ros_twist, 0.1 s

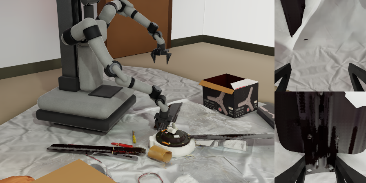R 457 -17 14, -10 2 -99, 99 9 -10, 42. L 305 424 308, 0 0 -100, -100 -2 0, 89. Camera 951 -1698 896, -34 88 -34, 93 36 0

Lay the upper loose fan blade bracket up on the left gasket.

right_twist: {linear: {x: 0.008, y: 0.000, z: 0.097}, angular: {x: -0.23, y: -0.06, z: 0.00}}
right_gripper: {position: 0.000}
left_twist: {linear: {x: 0.000, y: 0.000, z: 0.000}, angular: {x: 0.00, y: 0.00, z: 0.00}}
left_gripper: {position: 0.089}
